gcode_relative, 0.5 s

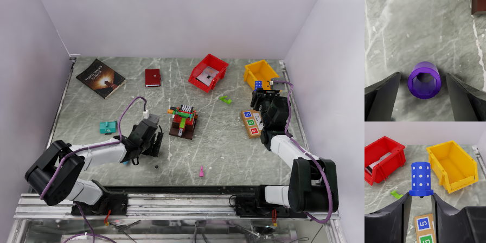R 405 -306 189, 100 1 -10, 1 -100 0, 32. L 243 141 20, 61 -17 -77, -29 -96 -1, 71. Camera -200 28 953, 52 -3 -85, 0 -100 3

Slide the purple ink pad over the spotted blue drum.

T1 G91 G1 X0.0 Y0.0 Z0.0 A0.0 B0.0 C0.0 S0.0
T2 G91 G1 X0.3 Y0.0 Z0.3 A0.0 B0.0 C0.0 S68.4
